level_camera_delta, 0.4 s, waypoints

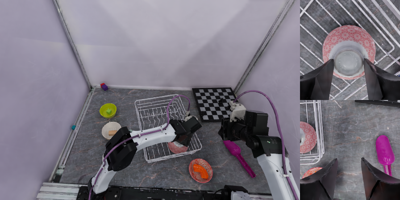R 352 650 362, -12 68 73, 99 1 15, 40. L 169 789 391, 26 84 48, 85 4 -53, 48. Camera 885, 0 76 65, 100 0 0

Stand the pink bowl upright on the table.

R500500500500500500501 L494495497497499505483
